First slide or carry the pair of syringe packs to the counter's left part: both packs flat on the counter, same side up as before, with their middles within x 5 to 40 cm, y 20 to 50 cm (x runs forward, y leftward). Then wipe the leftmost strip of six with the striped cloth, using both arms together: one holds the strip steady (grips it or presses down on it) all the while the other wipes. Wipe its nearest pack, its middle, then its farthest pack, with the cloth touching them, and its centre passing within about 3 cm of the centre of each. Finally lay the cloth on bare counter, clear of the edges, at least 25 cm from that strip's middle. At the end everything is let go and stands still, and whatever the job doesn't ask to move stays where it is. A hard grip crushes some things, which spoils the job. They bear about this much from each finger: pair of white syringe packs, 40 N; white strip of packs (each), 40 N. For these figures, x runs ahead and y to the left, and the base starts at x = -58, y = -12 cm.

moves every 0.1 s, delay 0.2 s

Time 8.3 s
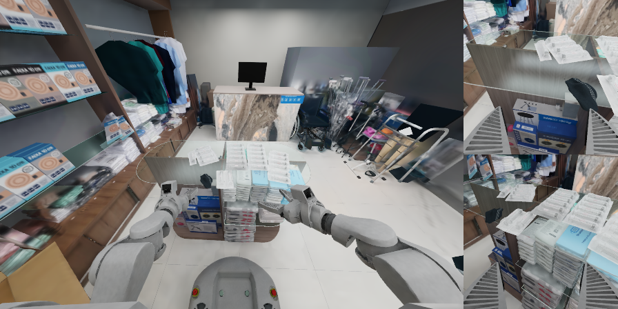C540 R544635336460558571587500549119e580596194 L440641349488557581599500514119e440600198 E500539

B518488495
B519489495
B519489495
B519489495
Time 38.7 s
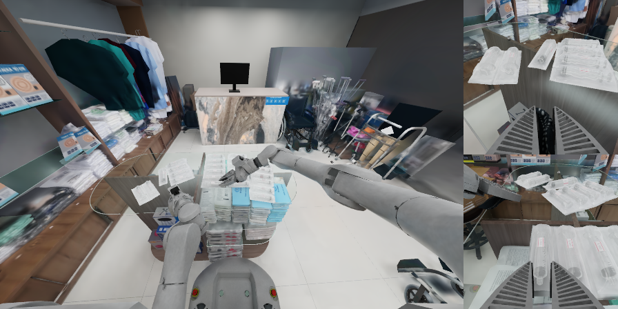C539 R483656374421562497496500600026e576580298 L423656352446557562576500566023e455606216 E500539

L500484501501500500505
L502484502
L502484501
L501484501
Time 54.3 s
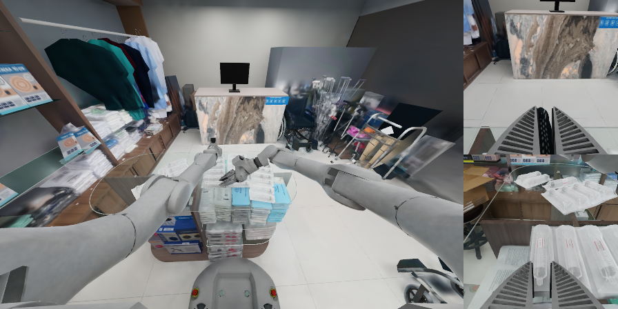C539 R483656374421562497496500600025e576580298 L472650455499547588600501501020e446576304 E500539

hold
L500495497
L500490495
L497490492
L496491491
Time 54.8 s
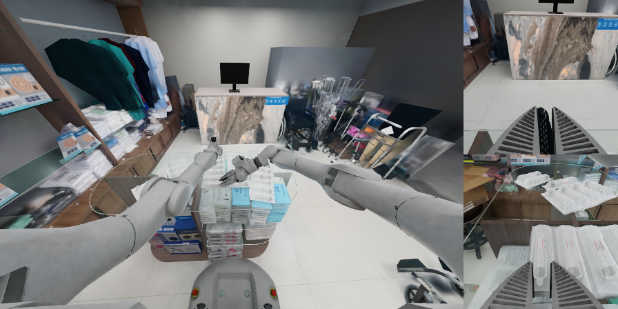C539 R483656374421562497496500600025e576580298 L473647455500547588600500500020e445579302 E500539

L496491492
L496491492
L496490492
L496490492
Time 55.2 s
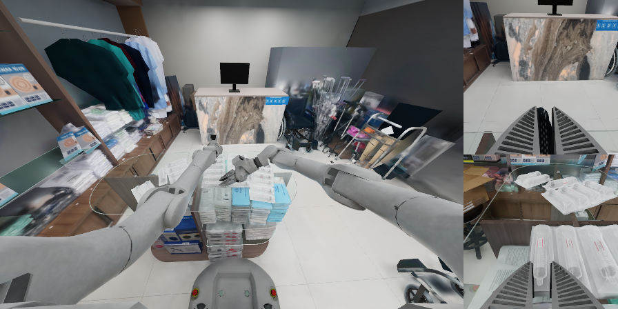C539 R483656374421562497496500600025e576580298 L473642452500547588600501500020e443584298 E500539

L496494494
L496493494
L496490493
L496489493
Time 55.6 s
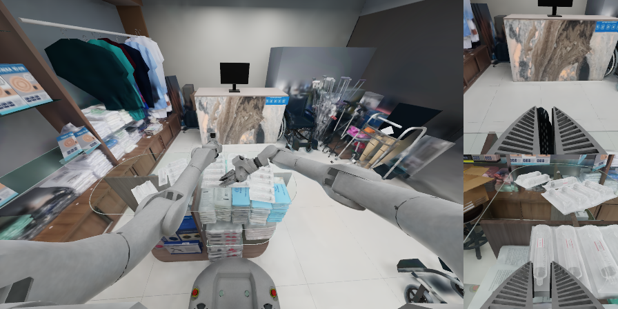C539 R483656374421562497496500600025e576580298 L473637450500547588600501500020e442586295 E500539

L496490493
L496489492
L496488492
L496489493
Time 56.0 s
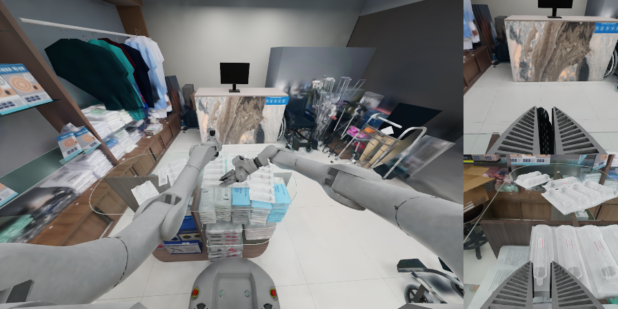C539 R483656374421562497496500600025e576580298 L473632447500547588600501500020e442588293 E500539

L496489493
L496493494
L496498497
L496501499
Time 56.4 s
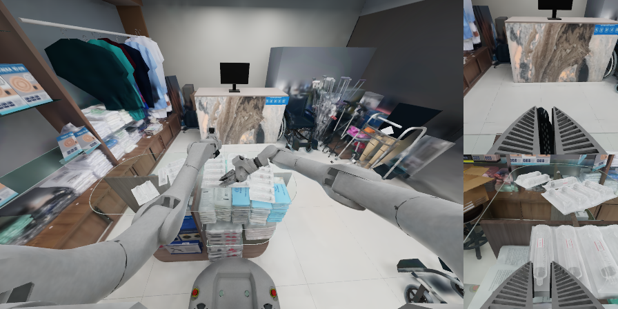C539 R483656374421562497496500600025e576580298 L473627445500547588600501500020e441590291 E500539

L496501499
L496501499
L496501499
L496501499
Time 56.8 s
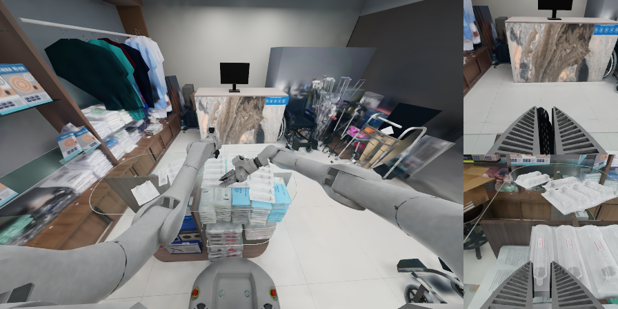C539 R483656374421562497496500600025e576580298 L473627445500547588600501500020e441590291 E500539

L498501500
hold
hold
hold
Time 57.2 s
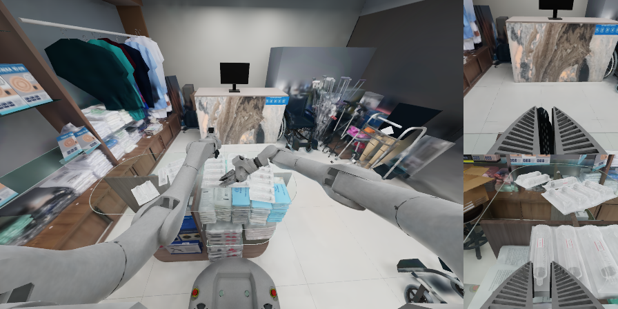C539 R483656374421562497496500600025e576580298 L472627444500547588600501500020e441590291 E500539

L495498501e500500501
L484492504501499501500e499500500
L469482507502498502500e497500500
L454475509503498501500e496501499
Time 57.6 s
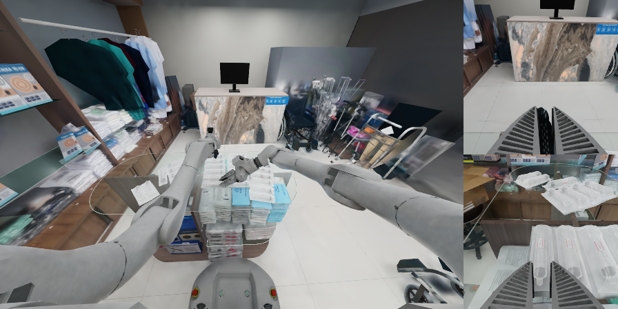C539 R483656374421562497496500600025e576580298 L468626445498547588600501501020e440590291 E500539

L439472507503497502500e495501497
L426475500501495502500e494502497
L414478492500493502500e493502496
L406484483499492501500e493503495
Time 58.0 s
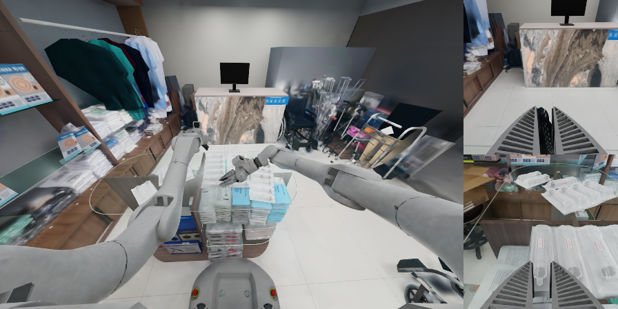C539 R483656374421562497496500600025e576580298 L441617447491545589600504508020e438591289 E500539

L403492472497490500500e494504494
L405499462496489498500e495504494
L410504453495489497500e496504493
L419508448495488496500e497504494
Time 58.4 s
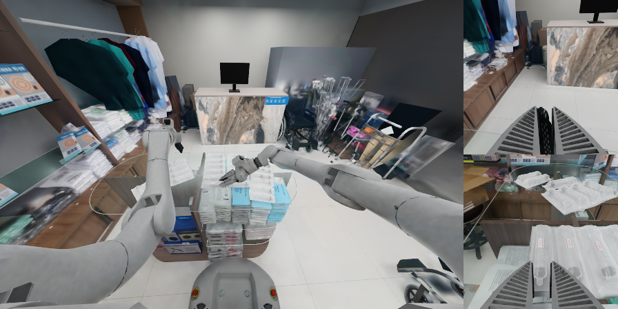C539 R483656374421562497496500600025e576580298 L399614436478548585597505523020e435592287 E500539

L433510449496489495500e498504494
L447511454496491495500e499503495
L463509464497493496500e500502497
L480504479499495497500e500501498
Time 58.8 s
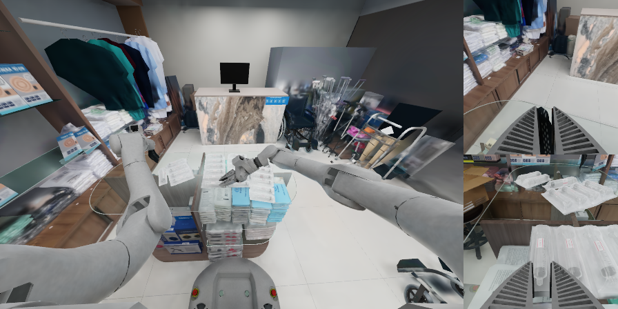C539 R483656374421562497496500600025e576580298 L368619414467556576592502538020e434594284 E500539

L494501492e501501499
hold
hold
hold
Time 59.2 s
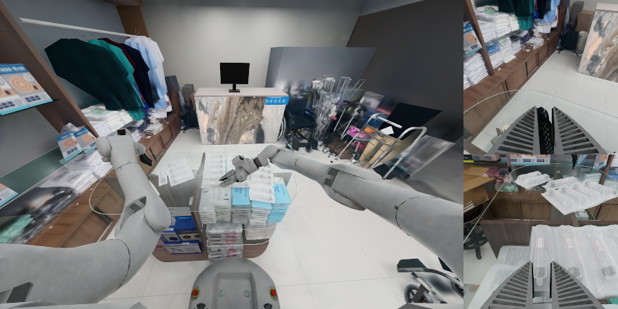C539 R483656374421562497496500600025e576580298 L363620409466557574591500542020e434595283 E500539

hold
hold
hold
hold
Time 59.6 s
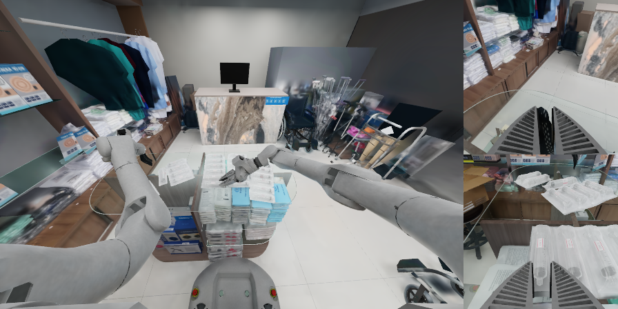C539 R483656374421562497496500600025e576580298 L363620409466557574591500542020e434595283 E500539

hold
hold
hold
hold
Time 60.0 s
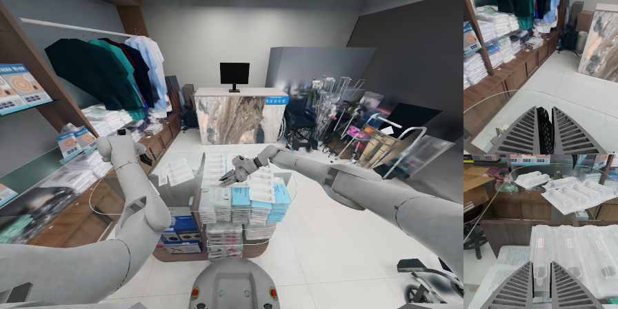C539 R483656374421562497496500600025e576580298 L363620409466557574591500542020e434595283 E500539

L499505504
L497509508
L497510511
L497510511
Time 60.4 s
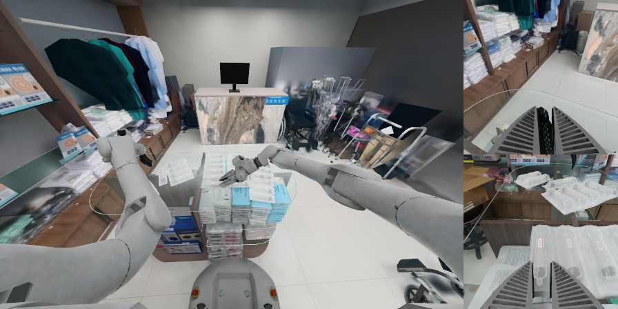C539 R483656374421562497496500600025e576580298 L362622410465558574591500542020e434594284 E500539

L497510511
L497510511
L497509511
L497507510
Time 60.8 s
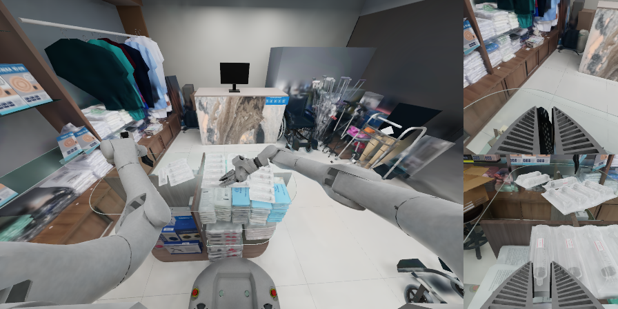C539 R483656374421562497496500600025e576580298 L361626413466558574591500542020e434593285 E500539

L496507510
L496509510
L496510510
L496509511
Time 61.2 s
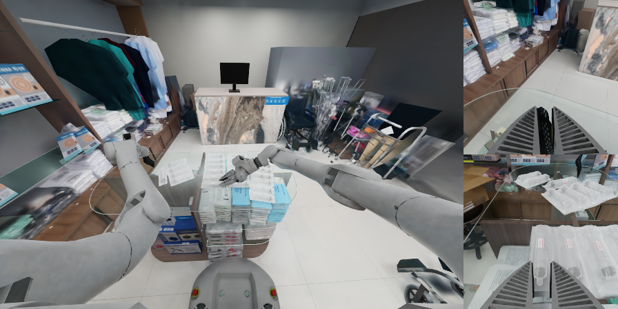C539 R483656374421562497496500600025e576580298 L359631417466558574591500542020e433592287 E500539

L495509511
L495509511
L495509511
L496507509
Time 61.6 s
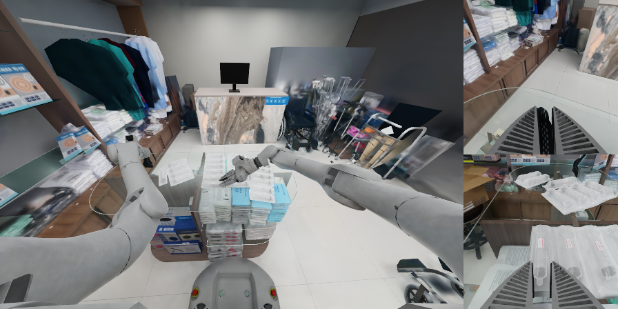C539 R483656374421562497496500600025e576580298 L358636420466558574591500542020e431590288 E500539

L496508508
Re503496502 L496510507
Re504496502 L497511507
R502499503 L497511507
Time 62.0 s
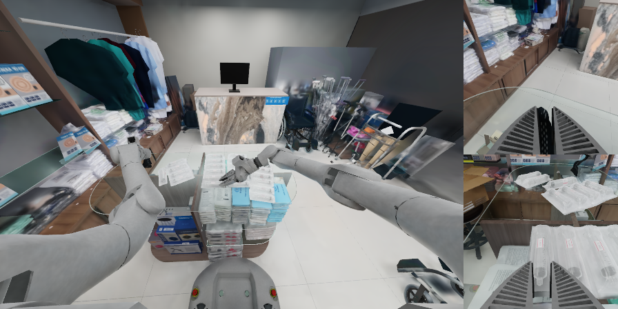C539 R482656373421561496496500600025e577580299 L357640423466558574591500542020e430589289 E500539

R501500502 L496512507
L496512507
L497506505
L497505505
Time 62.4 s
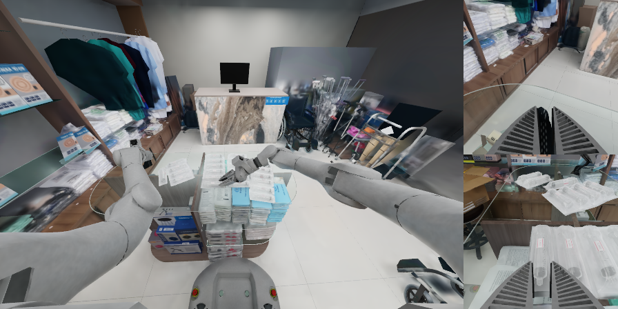C539 R483656374421562497496499600025e577580299 L356646425466558574591500542020e427587290 E500539

L496509506
L497512507
L496511507
L496511507
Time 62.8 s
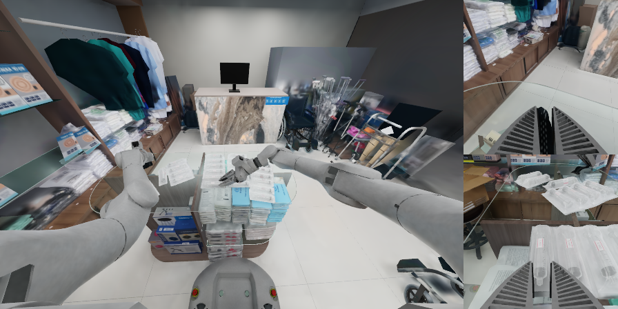C539 R483656374421562497496500600025e577579299 L355649427466558574591500542020e425586291 E500539

L495511507
L497505505
L497499502
L498498501
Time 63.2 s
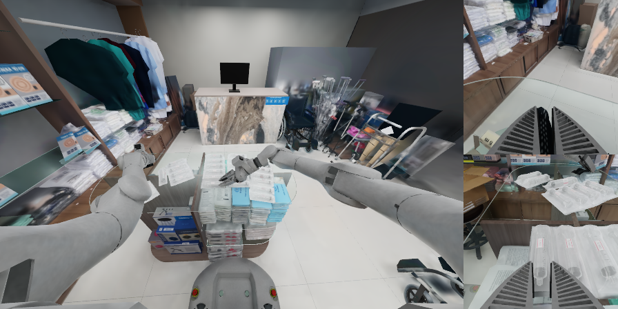C539 R483656374421562497496500600025e577579299 L354654429466558574591500542020e421582293 E500539

R500500500500500500516 L498498501500500500532
R500500500500500500516 L499498501500500500532
R500500500500500500511 L499499501500500500519
hold
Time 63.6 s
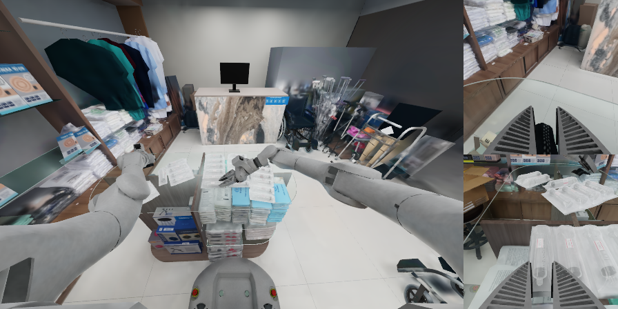C539 R483656374421562497496500600038e577579299 L354654429466558574591500542048e420581293 E500539

hold
hold
hold
R500496500 L500494500500500500506
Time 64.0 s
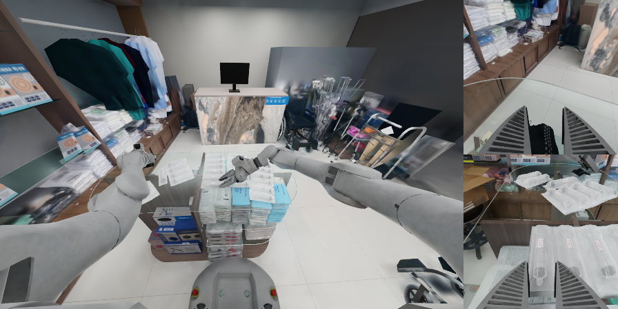C539 R483656374421562497496500600039e578579299 L354654429466558574591500542050e420581293 E500539

R500491499 L500488500500500500506
R501489500 L502486500
R501488501 L502488499
R500492501 L502493499
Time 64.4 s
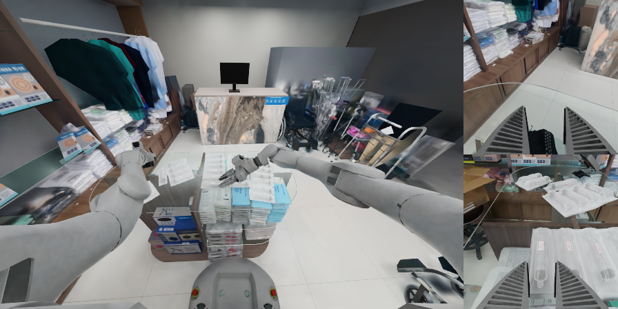C539 R483654373421562497496500600039e579579299 L353649430466557574591500542055e421582293 E500539

R502492501500500500525 L504495494500500500536
R505490501500500500525 L506494490500501500536
R506487501500500500513 L507495488499501500519
R506488500 L506496487
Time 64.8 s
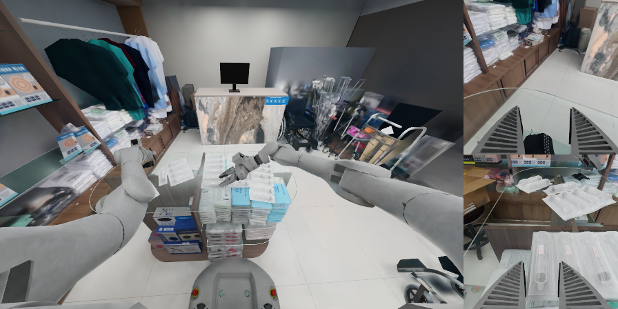C539 R484650374421562497496499600062e582577299 L354645429466557575591499542088e424584292 E500539

R506488501 L506495487
R506488501 L506495487
R505487500e511491502 L507495488
R505488500e511491502 L507494488
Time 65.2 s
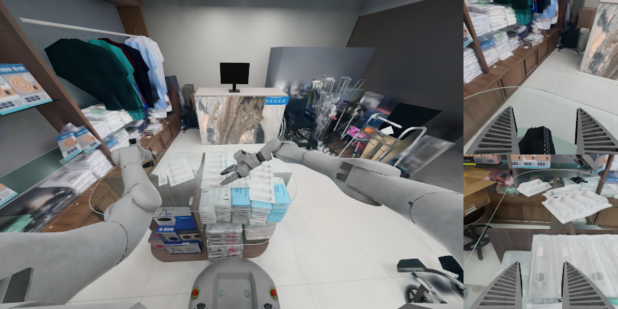C539 R486646374421562497496499600063e585575299 L356641424466557575591500542090e428588289 E500539

R505492502 L505498492
R504496501500501500519 L502502495
R503498500499501500519 L501503498
R503498500499500500510 L501502498
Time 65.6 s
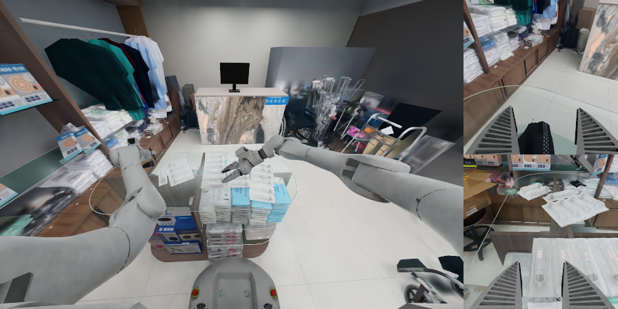C539 R487642374421561497496499600071e588573300 L357640421466557575591500542090e431591288 E500539

R503497499 L501502499
R502497500 L501502499
R502496500
R501496500
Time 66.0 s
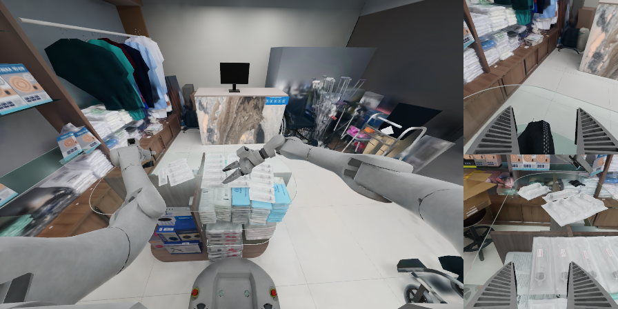C539 R489642374421562497496500600080e589573300 L357640421466557575591500542090e431591287 E500539

R501496500
R501497499
R502497499
R502497499
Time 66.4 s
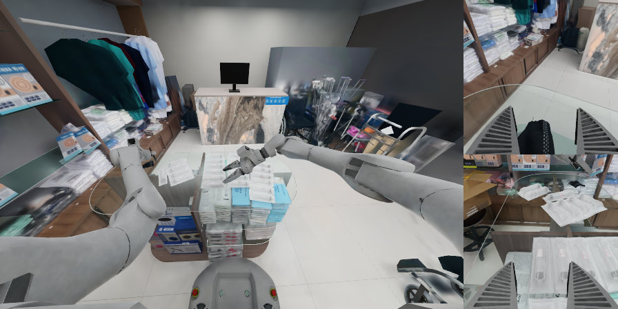C539 R489641374421561497496500600080e590572300 L358640421466557574591500542090e431591287 E500539

R502497500
R501496500
R501496500
R502497499
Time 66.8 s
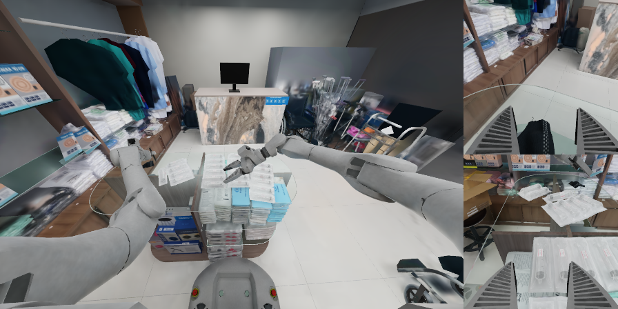C539 R490640374421561497496500600080e590572299 L358640421466558574591500542090e431591287 E500539

R502497499
R501498500e504495502
Re503495502
R501497503
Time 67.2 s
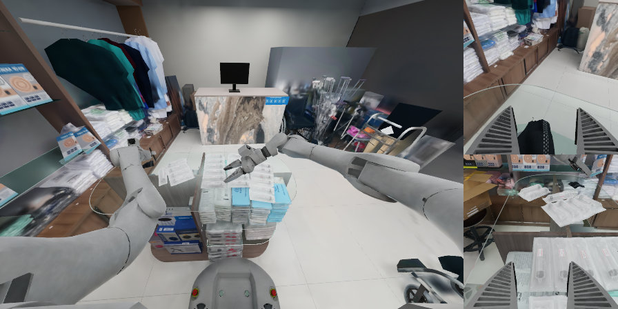C539 R490639373421561496496501600080e591571300 L358640421466558574591500541090e431591287 E500539

R500498501
hold
hold
hold
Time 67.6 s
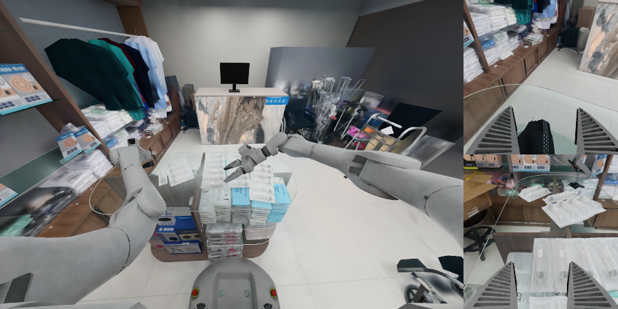C539 R490639374421561497496500600080e592570300 L358640421466558574591500541090e431591287 E500539

hold
hold
hold
hold
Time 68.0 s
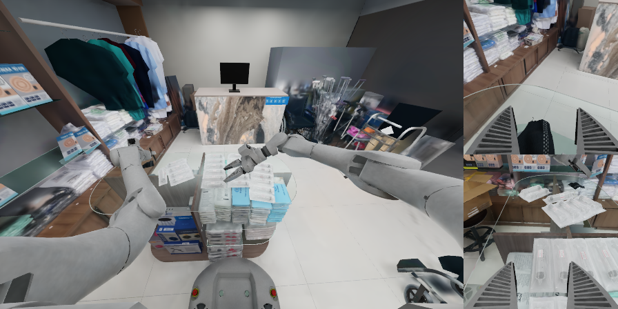C539 R490638374421561497496500600080e592570300 L358640421466558574591500541090e431591287 E500539

hold
hold
hold
hold
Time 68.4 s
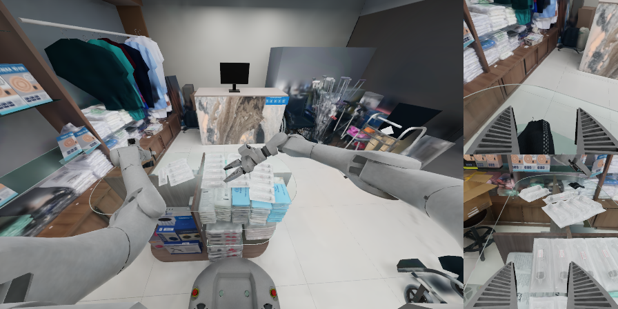C539 R490638374421561497496500600080e592570300 L358640421466558574591500541090e431591287 E500539

hold
hold
hold
hold
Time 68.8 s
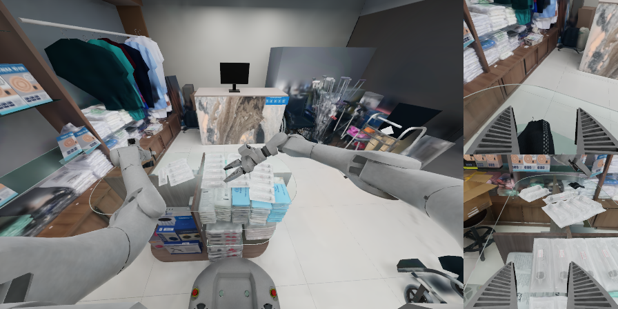C539 R490639374421561497496500600080e592570300 L358640421466558574591500541090e431591287 E500539

done
